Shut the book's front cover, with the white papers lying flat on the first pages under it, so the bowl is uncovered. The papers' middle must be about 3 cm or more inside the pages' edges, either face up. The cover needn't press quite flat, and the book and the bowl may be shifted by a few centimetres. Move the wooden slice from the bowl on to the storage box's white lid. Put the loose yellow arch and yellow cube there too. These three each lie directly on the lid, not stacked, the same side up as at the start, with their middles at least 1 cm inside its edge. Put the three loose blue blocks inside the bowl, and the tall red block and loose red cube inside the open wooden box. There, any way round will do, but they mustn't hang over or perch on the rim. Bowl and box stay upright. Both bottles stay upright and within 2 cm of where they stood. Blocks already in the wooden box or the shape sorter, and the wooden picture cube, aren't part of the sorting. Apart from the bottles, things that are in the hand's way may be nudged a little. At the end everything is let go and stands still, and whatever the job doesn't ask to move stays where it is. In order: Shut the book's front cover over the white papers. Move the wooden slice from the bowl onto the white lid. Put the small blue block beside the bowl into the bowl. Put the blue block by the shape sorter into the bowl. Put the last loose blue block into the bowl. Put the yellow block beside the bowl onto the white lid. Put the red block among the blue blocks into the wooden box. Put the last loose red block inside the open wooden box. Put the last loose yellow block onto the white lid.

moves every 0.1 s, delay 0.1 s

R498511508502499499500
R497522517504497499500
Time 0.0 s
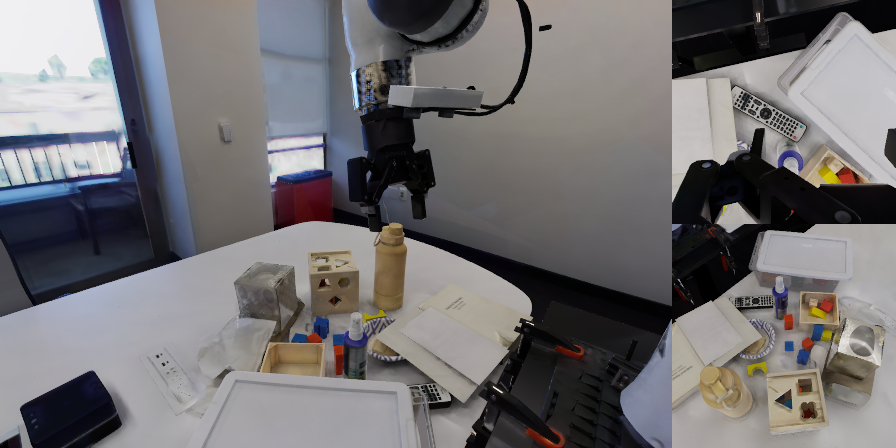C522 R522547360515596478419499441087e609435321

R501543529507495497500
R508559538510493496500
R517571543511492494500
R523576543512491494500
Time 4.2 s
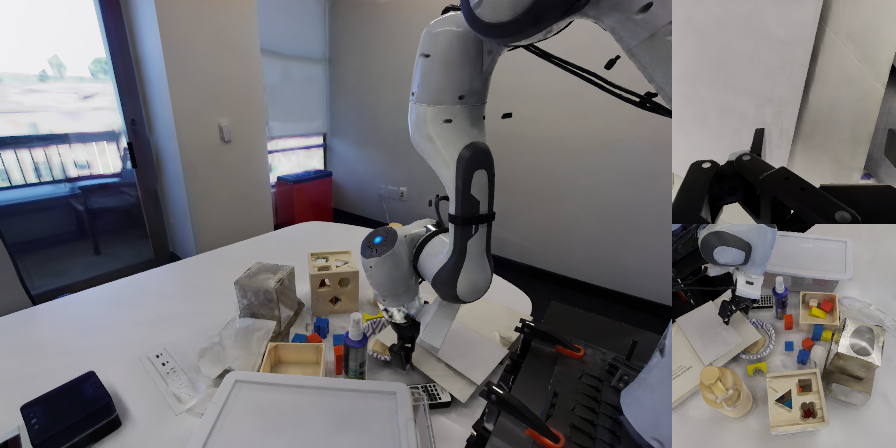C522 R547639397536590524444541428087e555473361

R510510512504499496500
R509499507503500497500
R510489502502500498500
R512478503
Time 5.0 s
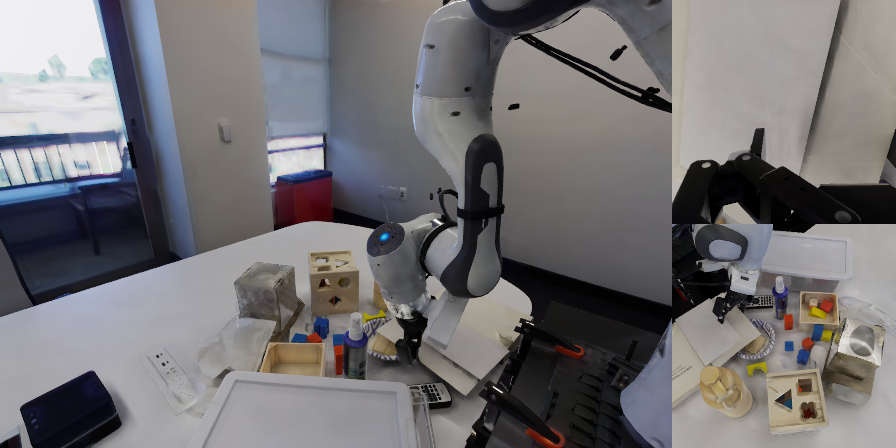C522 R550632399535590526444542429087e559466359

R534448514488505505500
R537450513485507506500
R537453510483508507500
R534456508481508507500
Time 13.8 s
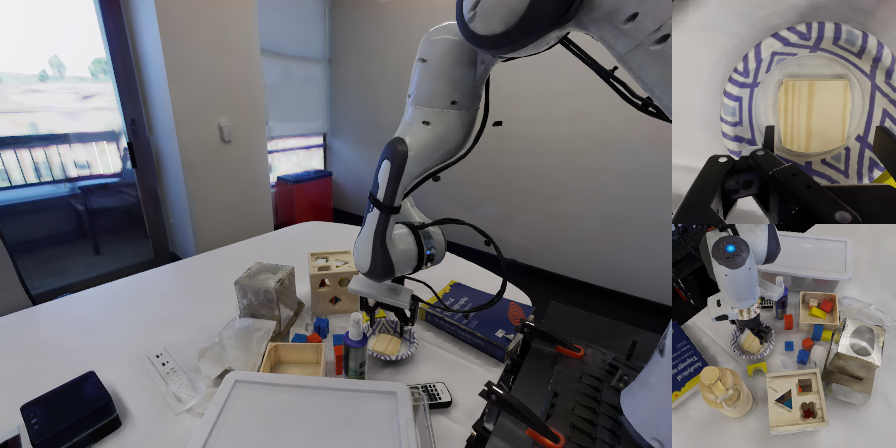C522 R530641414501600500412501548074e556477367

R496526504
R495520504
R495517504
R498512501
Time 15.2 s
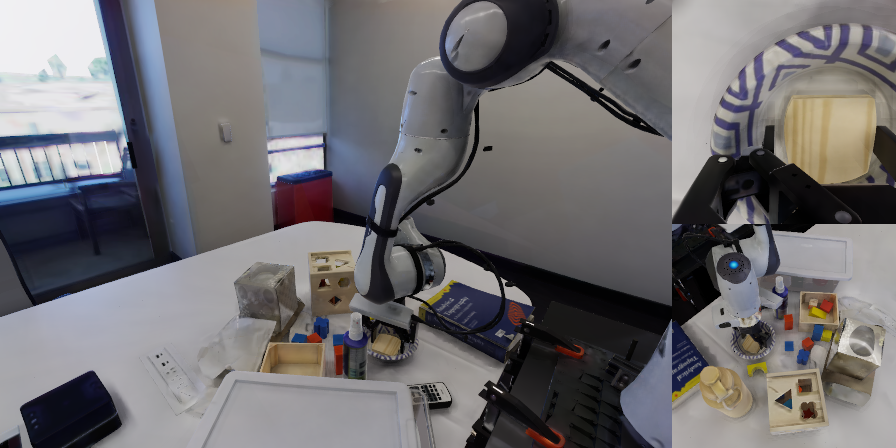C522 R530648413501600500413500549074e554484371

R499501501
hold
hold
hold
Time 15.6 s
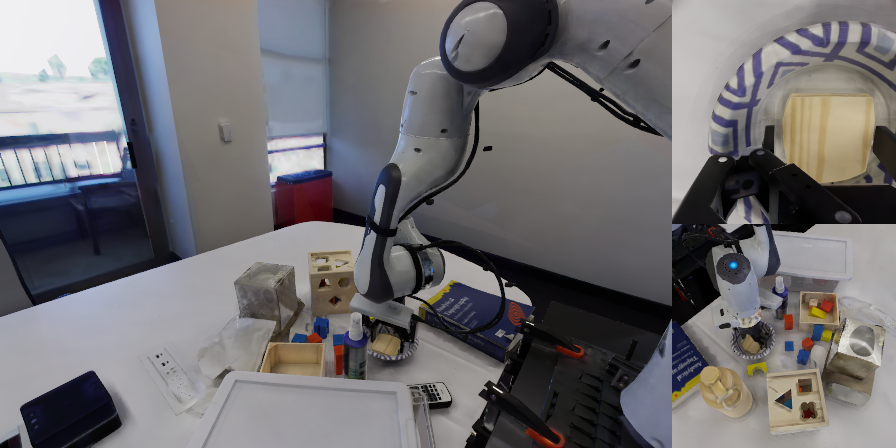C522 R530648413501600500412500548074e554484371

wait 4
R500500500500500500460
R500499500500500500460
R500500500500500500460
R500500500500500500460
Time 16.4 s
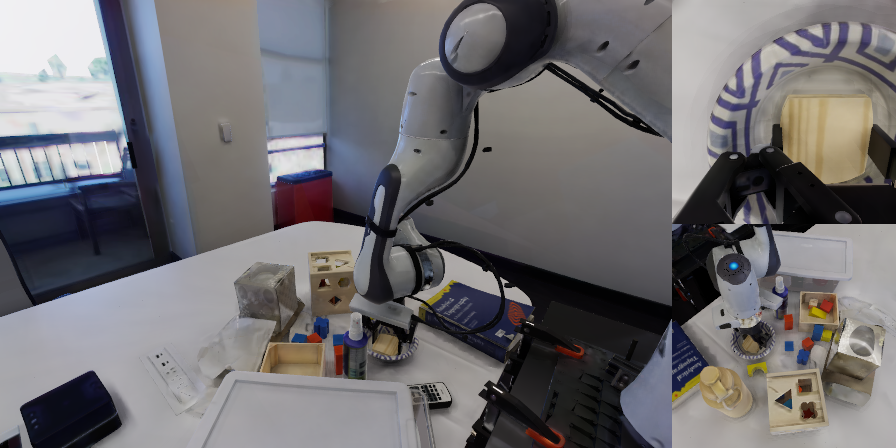C522 R530648413500600500412500548064e554484371

R504485496500500500460
R507471493500500500460
R508444491
R510420490
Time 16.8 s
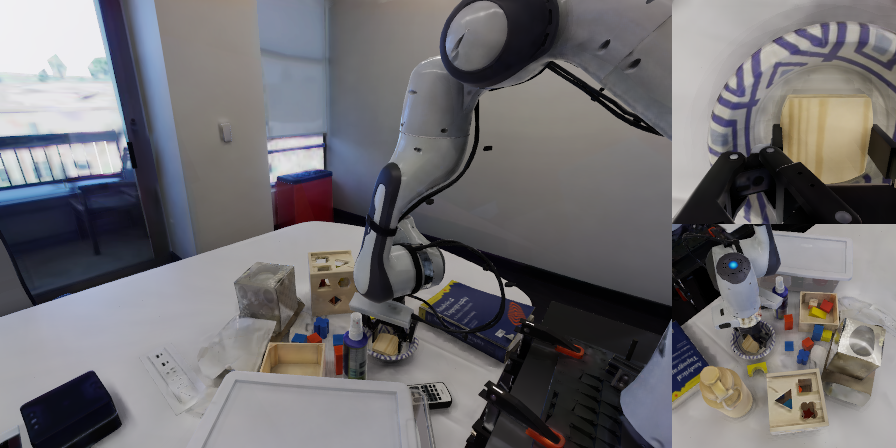C522 R530646413500600501412499548064e556480368

R509400488
R509390484
R505390470498497499490
R503395457498496499490
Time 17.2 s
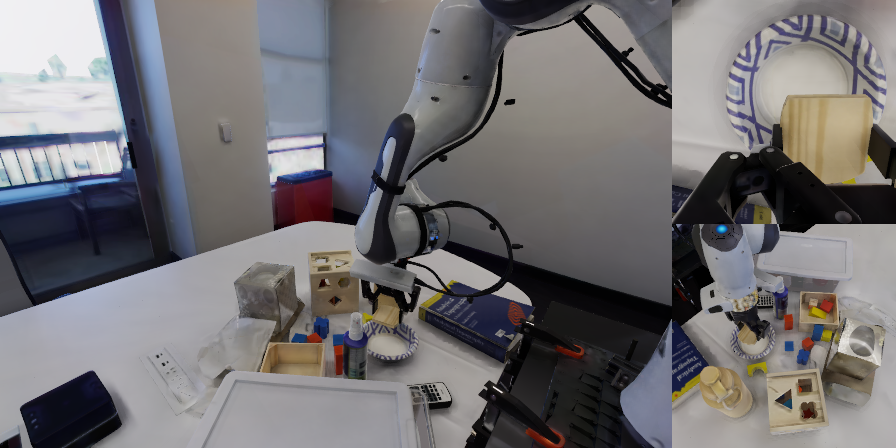C522 R528616414499600502411498546064e564461355

R498412437497493499490
R493427423498490499490
R487450413498488498490
R483467409498487498490
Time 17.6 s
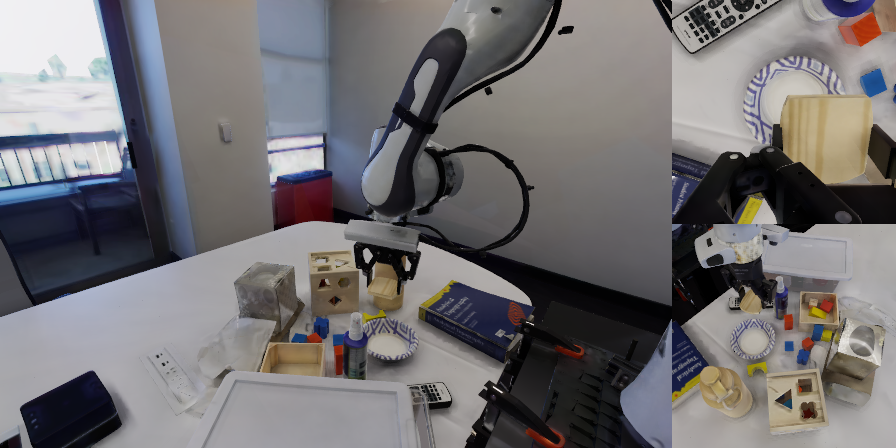C522 R522597399499600501407498536064e574447342

R480482408499486498490
R479490410499485499490
R480494410500485499490
R480495411500485499490
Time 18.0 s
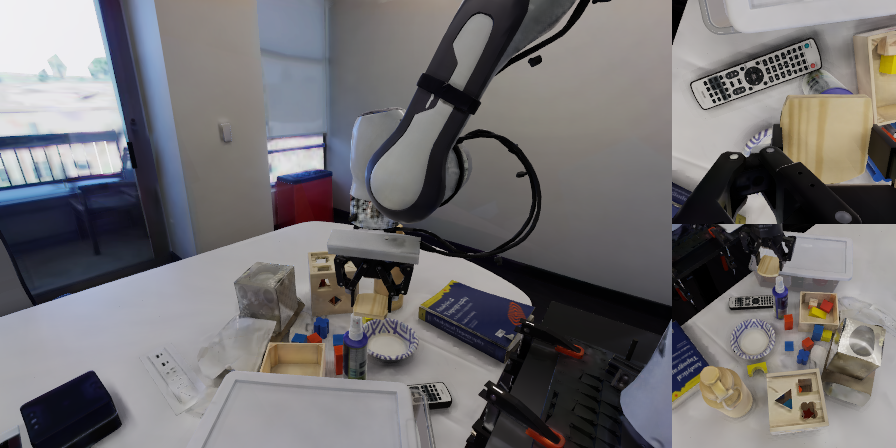C522 R513594371500600499402500520064e579443333

R476501414501485499490
R473507417501485500490
R474527437502488500490
R475546457502492500490
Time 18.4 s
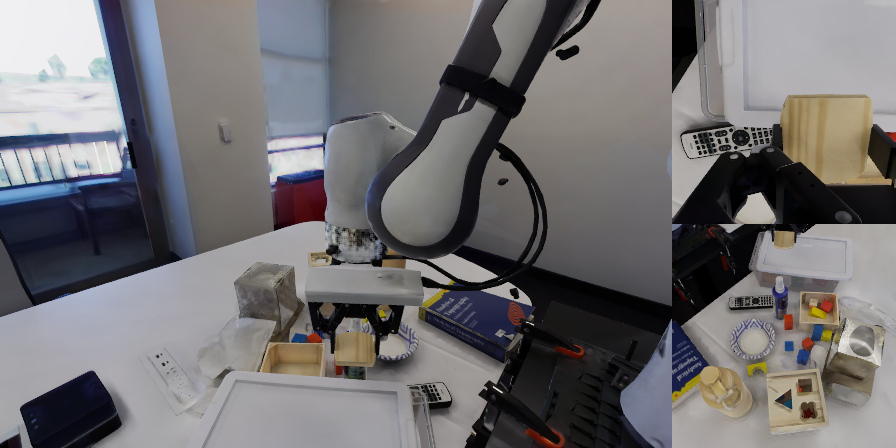C522 R503597343499600499400499501064e574445327

R485558481502497499490
R493562495
R499553502
R502541503
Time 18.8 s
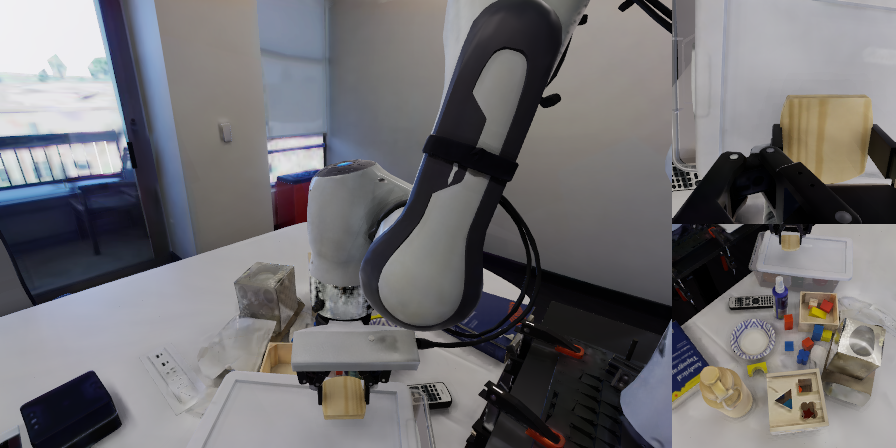C522 R502613339501600500400501499064e563452325

R501527502
R500517501
R502509499
R505503499
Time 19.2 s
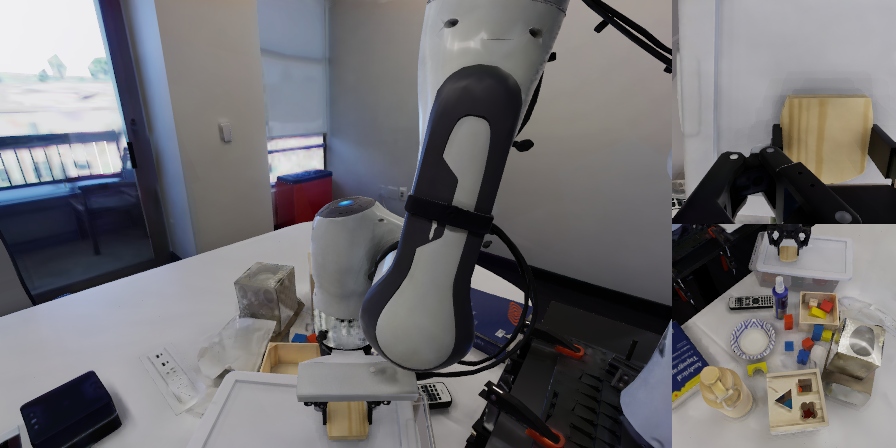C522 R503619339501600500400501500064e557456326

R504501499
R504499499
R504499499
R504499499
R504499500
R504499500
R504499500
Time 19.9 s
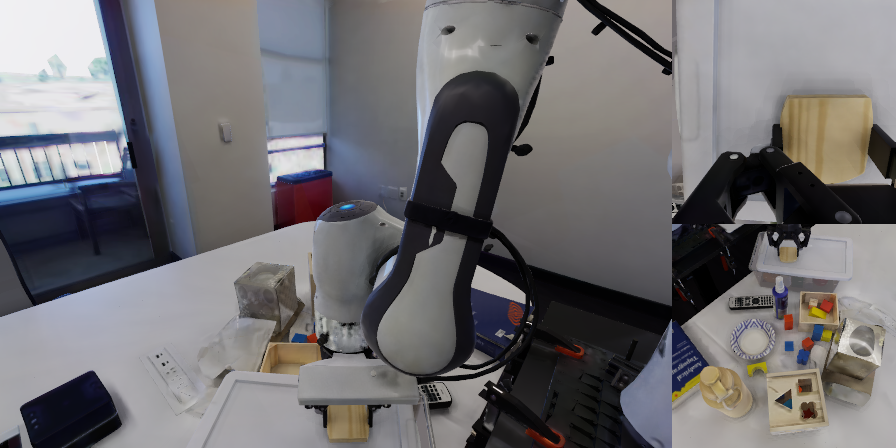C522 R503619339500600500400500500064e556457326

R504499499
R504499499
R503499499
R503499499
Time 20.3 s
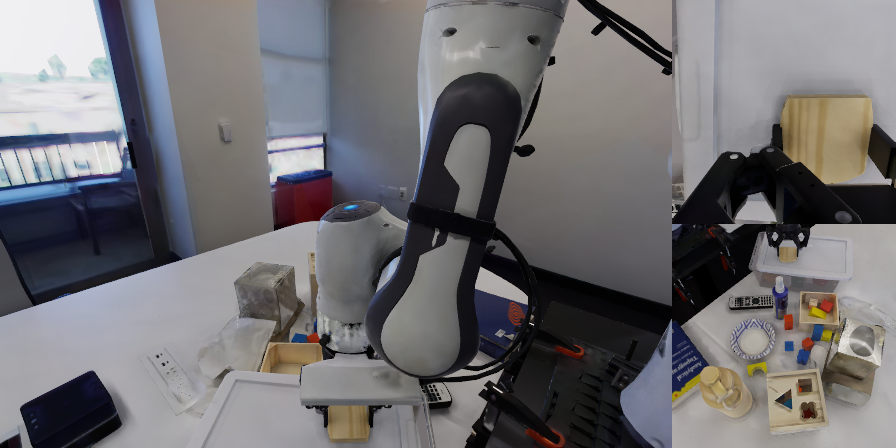C522 R503619339500600500400500500064e556457326

R503499499
R503499499
R502499500
R500499500
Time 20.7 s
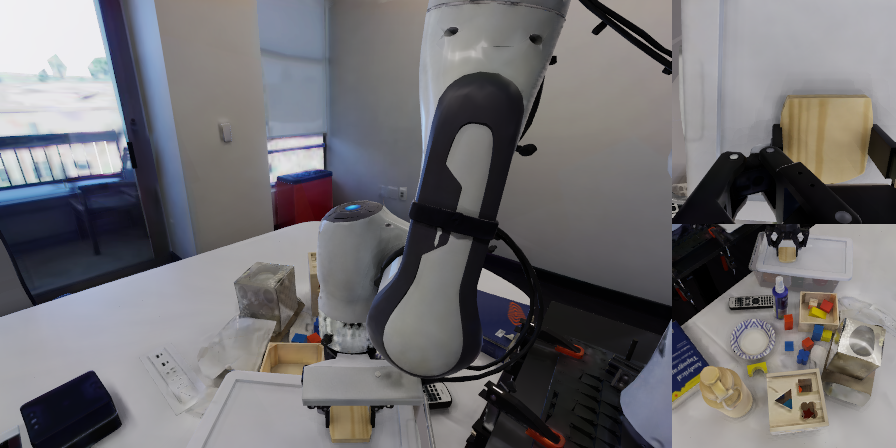C522 R504619339500600500400500500064e557457326

hold
hold
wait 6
R499499500500500500514
R499499500500500500510
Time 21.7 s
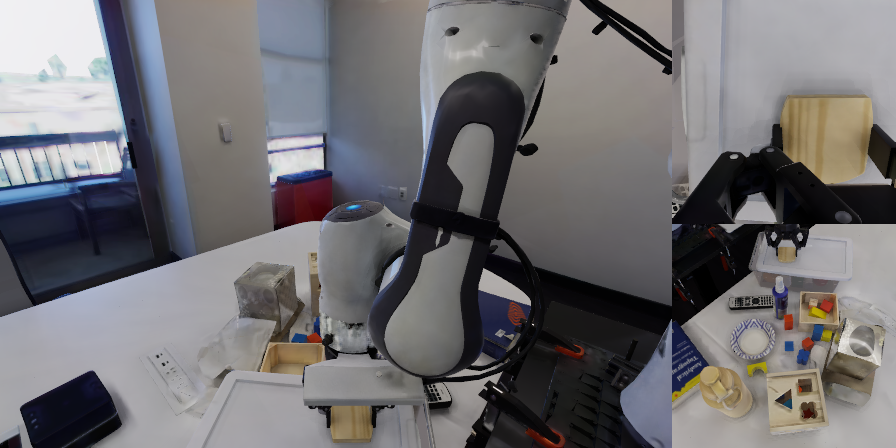C522 R504619339500600500400500500064e557456326

R499499500500500500510
R499499500500500500505
R505486500
R510472500
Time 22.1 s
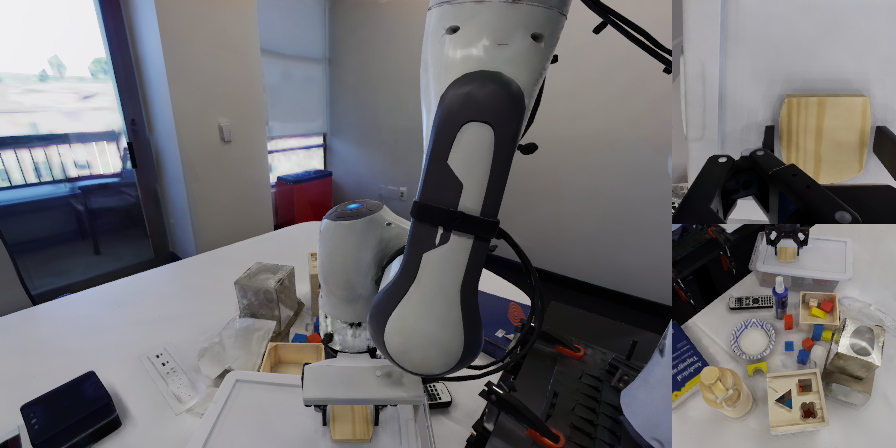C522 R504618339500600500400500500074e560454326

R511451510
R512434522
R505437545501498500500
R500446563501497501500
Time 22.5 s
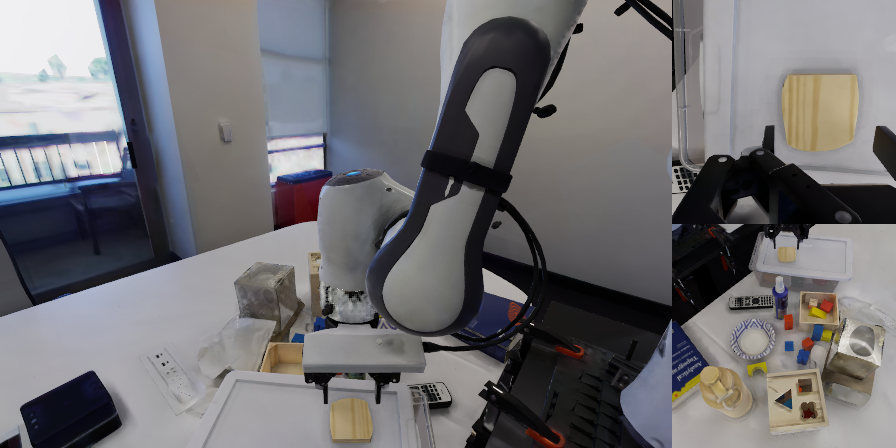C522 R504605344500600499400500500074e567449327

R495467580501497500500
R491486591502497500500
R490499595502497499500
R489506594502497498500
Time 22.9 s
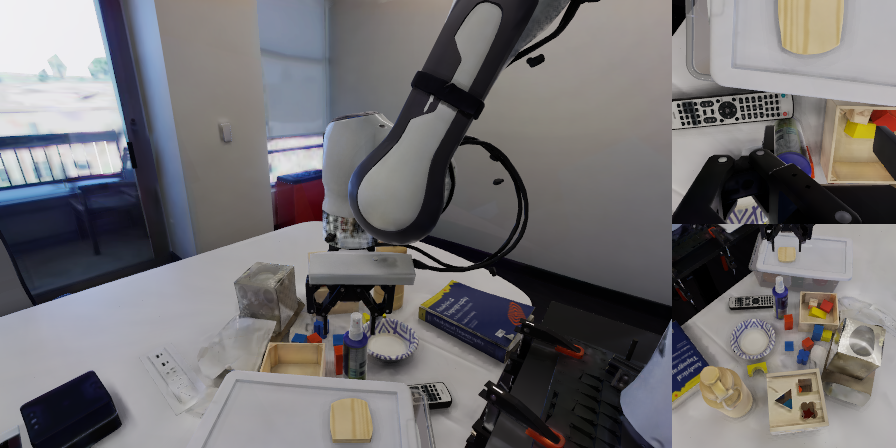C522 R503593372498600499400498498074e575445335

R486514594502497498500
R482519594502497498500
R480533592501497498500
R479546590501497498500
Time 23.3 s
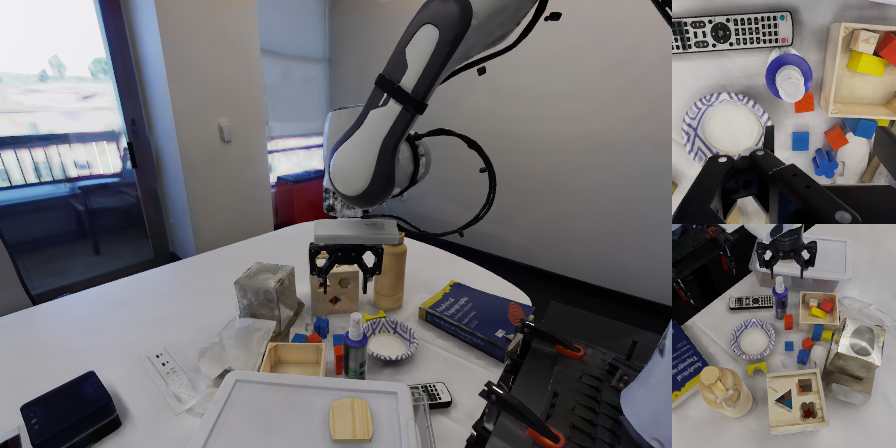C522 R501594399498600500400498496074e569452345

R480566576501498498500
R481583563
R483591541
R484592527
